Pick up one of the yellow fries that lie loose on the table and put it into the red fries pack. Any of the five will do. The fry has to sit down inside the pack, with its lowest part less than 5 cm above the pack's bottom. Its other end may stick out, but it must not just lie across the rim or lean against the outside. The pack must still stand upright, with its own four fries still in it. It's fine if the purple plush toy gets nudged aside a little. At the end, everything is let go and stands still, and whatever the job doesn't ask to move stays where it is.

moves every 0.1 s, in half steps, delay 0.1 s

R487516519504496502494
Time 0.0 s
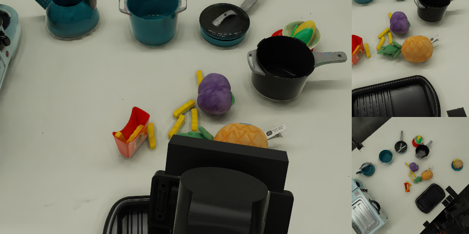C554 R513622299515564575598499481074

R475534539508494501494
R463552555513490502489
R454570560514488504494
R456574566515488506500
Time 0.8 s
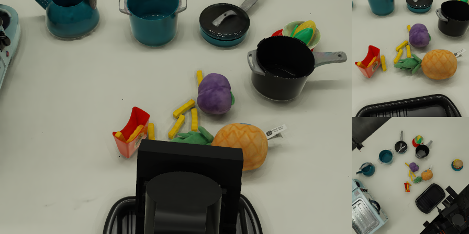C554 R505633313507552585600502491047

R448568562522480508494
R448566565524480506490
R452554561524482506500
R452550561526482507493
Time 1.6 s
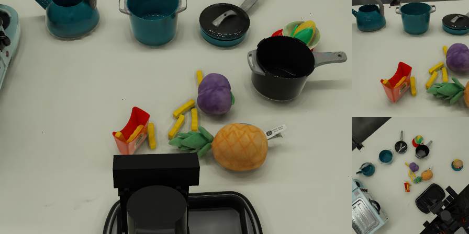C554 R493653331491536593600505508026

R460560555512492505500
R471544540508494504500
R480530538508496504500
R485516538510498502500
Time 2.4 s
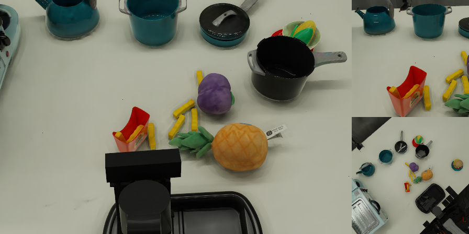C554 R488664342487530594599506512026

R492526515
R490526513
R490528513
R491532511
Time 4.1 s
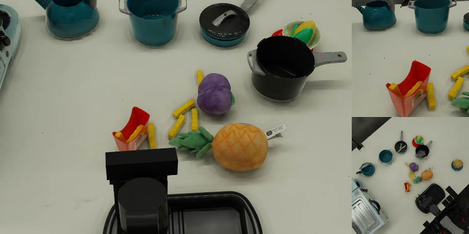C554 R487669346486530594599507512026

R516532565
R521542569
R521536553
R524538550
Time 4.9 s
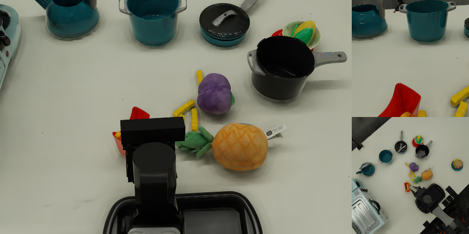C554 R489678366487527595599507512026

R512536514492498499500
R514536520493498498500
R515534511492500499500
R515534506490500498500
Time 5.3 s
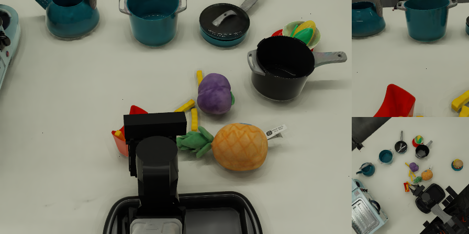C554 R490680370486527595599508512026

R514530504490500498500
R514530507493498498500
R514530504493498498500
R513532502493498498500
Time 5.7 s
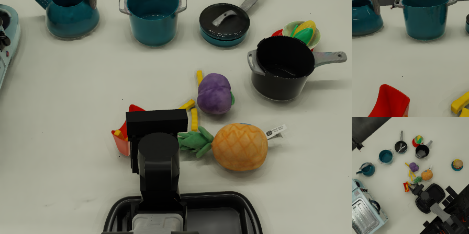C554 R490682372486527595599508512026

R513530502493500498500
R511524501493500498500
R510520497493498498500
R510518494493498498500
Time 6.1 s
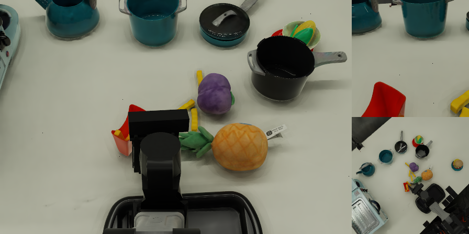C554 R490684373486528595599508512026

R510518494493500498500
R510518494493500498500
R510518494493500498500
R510518494493500498500
R507514496
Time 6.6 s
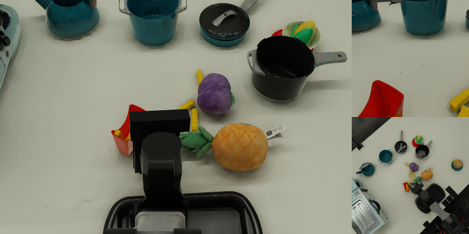C554 R491685373486529595599508512026

R503510497
R499504498
hold
hold
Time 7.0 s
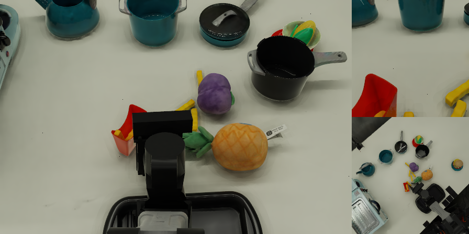C554 R492686372487531594599507512026

R497500500500498500474
R499500498500500500474
R499500498500500500488
R500500500500500500492
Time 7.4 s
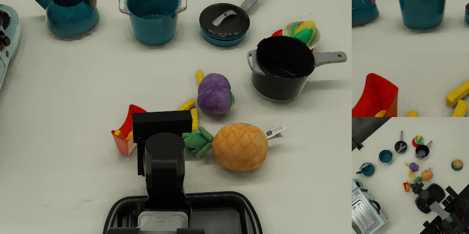C554 R492686372486531594599507512008

R500500500500500500492
R500500500500500500492
R505486503503502500492
R510474505506502500492
R515462496506502500492
R519450489507502499492
R522430474504504499492
R523412459
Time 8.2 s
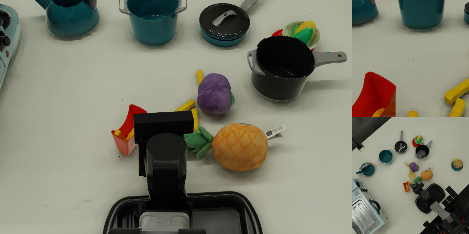C554 R493686370487532594599508512008

R515392462494514502492
R510380468487524506492
R503388476478532508492
R499406477471538509492
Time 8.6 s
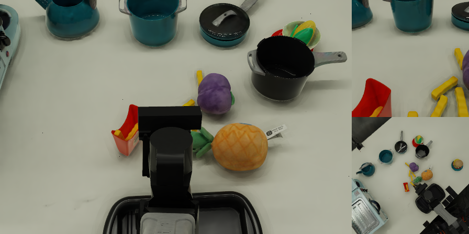C554 R496673365493538592600509504008

R489426481464540510492
R487442475459542511492
R487448472457544510492
R487448469457544510492
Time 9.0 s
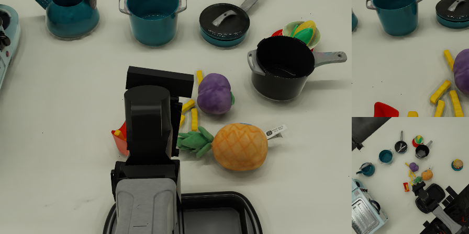C554 R492663366505553585598512487008

R479456476458544509492
R470480480457544510492
R466526479457536508492
R468556472455530506492
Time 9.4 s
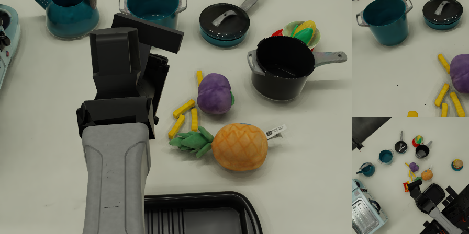C554 R486649370515561577594515469008

R477564467460524502492
R491544471472520500492
R495524478483516499492
R497510490492512499492
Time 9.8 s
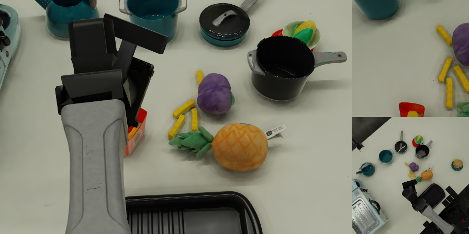C554 R483658367520574564591510461008

R493502504500508500492
R488506507502506499492
R488510507500506500492
R486510512
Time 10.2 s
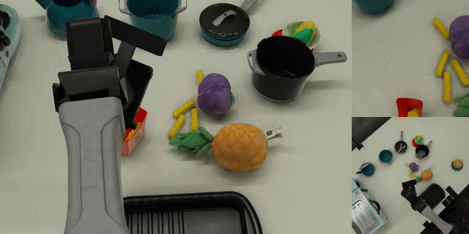C554 R482659368521575563591509459008

R489506509
R493500504
R496498501502506499492
R497494503504506499492
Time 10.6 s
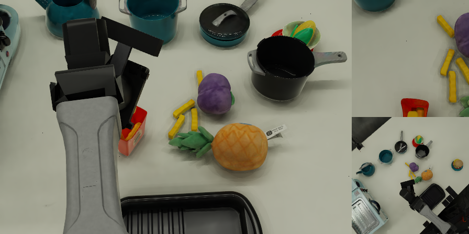C554 R481661369521575563591509459008

R497494503504506499492
R497496503
R497496503
R497496503
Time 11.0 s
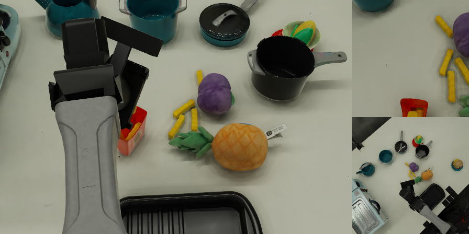C554 R481661369522575563590509458008

R497496503
R500494503
R503492503
R503492503
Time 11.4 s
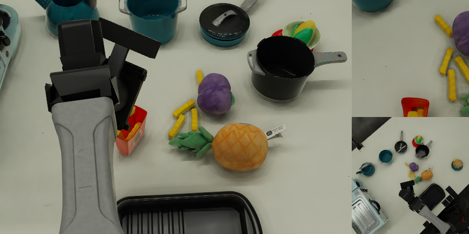C554 R480661369523574563590509457008

R501492502
R501490502
R501490502
R507502505
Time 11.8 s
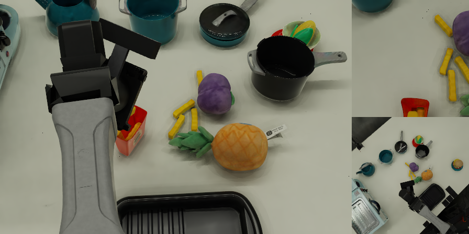C554 R480661369523574563590509457008

R511512507
R512524508
R509524508
R506518508
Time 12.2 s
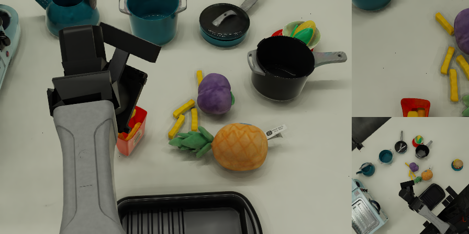C554 R480665369523575563590509457008

R506514508
R506514508
R508514506
R508514506
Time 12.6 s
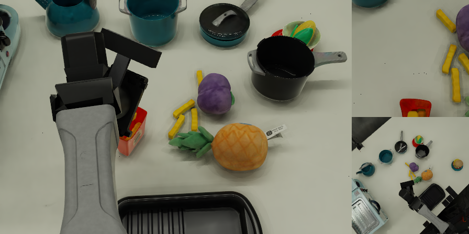C554 R480668370523574563590509456008

R507514505
R507512505
R505510503
R506508500
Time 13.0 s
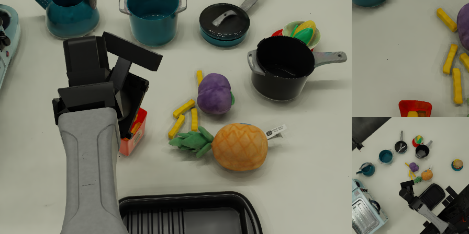C554 R480670370523574563589509456008

R507504502
R506504500
R506502500
R506502500
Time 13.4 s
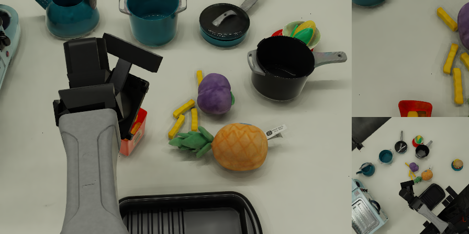C554 R480670371523574564589510456008

R506502500
hold
hold
R496502498
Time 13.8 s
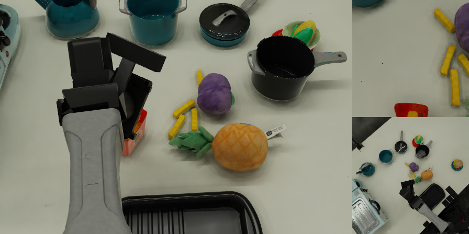C554 R482670371523574563589510456008

R494500500
hold
hold
hold
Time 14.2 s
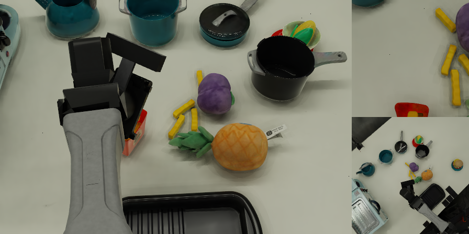C554 R482670371523574563590510457008

R500500500500500500519
R500500500500500500519
R500500500500500500518
hold
hold
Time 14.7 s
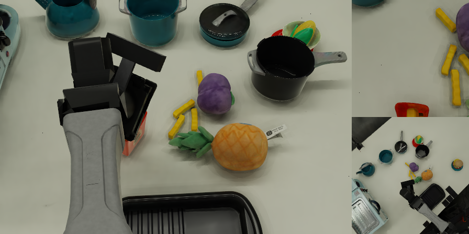C554 R482670371522574563590510457028

hold
R501484502503500500500
R500468503506500500500
R497438503508500501500
R496410501511500501500
R490388482516498497524
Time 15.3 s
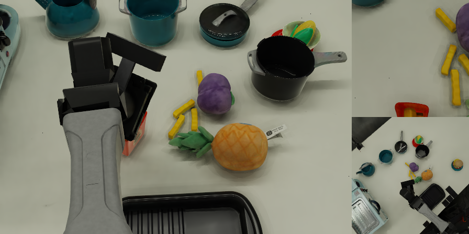C554 R482668371522574564590510457028

R486378465518496493524
R478390446520494486536
R471406446524492482520
R468436446523492481512
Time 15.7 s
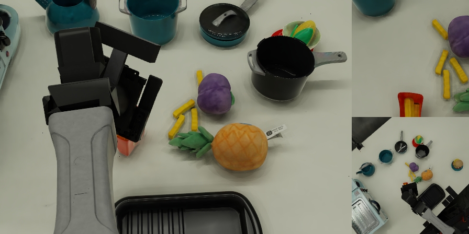C554 R479655362523570568592508461076

R474456454521494482500
R483466464521498482500
R495466481520502486500
R500462487519502492500
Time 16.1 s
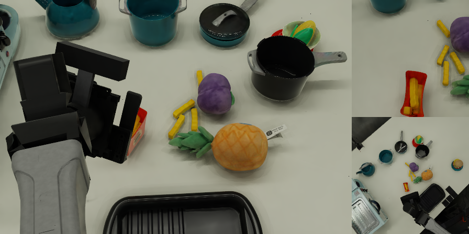C554 R474654353525565572594502466073

R499458490518502493500
R499460483516502494500
R494462484513502494500
R491468484512502495500
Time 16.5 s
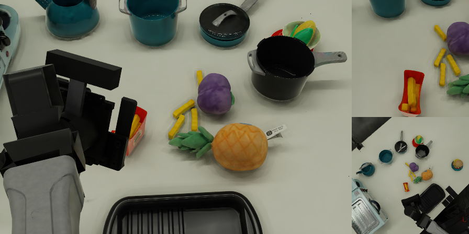C554 R474651351526561575594501466073

R493472485512502495500
R497476481509502495500
R499476483509502495500
R499474490510502497500
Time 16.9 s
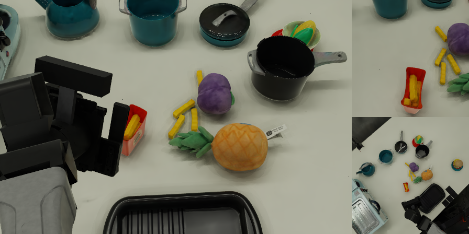C554 R473651349526560576594500467073

R500474494509504498500
R502474496509504498500
R503476497507504499500
R502476496507502499500
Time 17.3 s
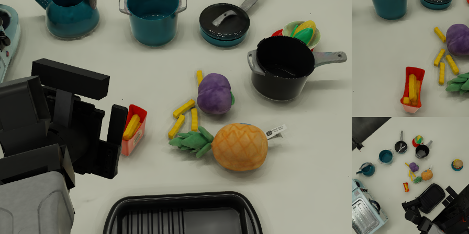C554 R473651348527559576594500467073

R500476497507502499500
R500480497507502499500
R500486500
hold
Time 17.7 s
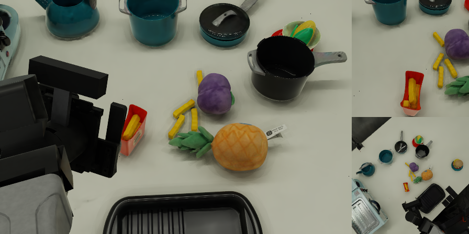C554 R473647348527556578594501466073

R502506499
R502508499
R502506499
R500504500
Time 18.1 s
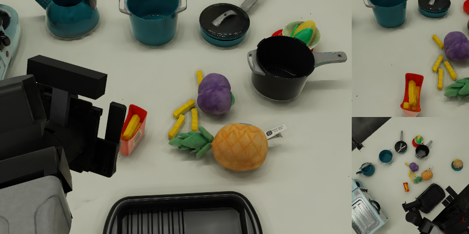C554 R473647348528555578594501466073

R500504500
R500504500
R500504500
R500504500
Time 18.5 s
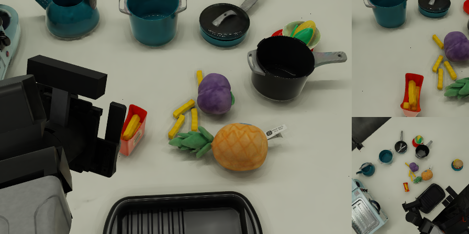C554 R473647348528555578594501466073

R500504500
hold
hold
hold
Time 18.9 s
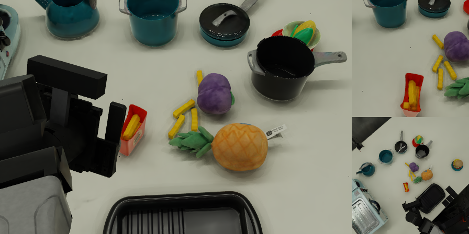C554 R473647348528555578594501466073

hold
hold
hold
hold
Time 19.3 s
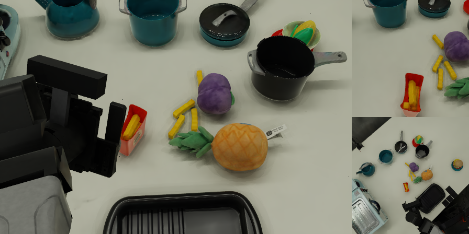C554 R473647348528555578594501466073

done
